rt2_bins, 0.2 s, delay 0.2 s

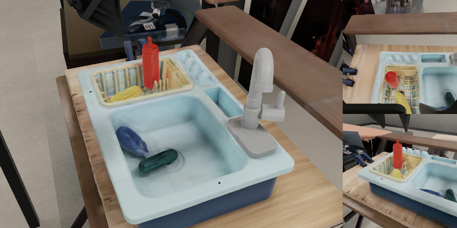R 345 12 215, 75 3 -66, 3 -100 -1, 65. Camera 240 -541 460, 28 72 -63, 93 -37 -1

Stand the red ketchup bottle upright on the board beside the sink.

0 131 131 123 128 127 129 44
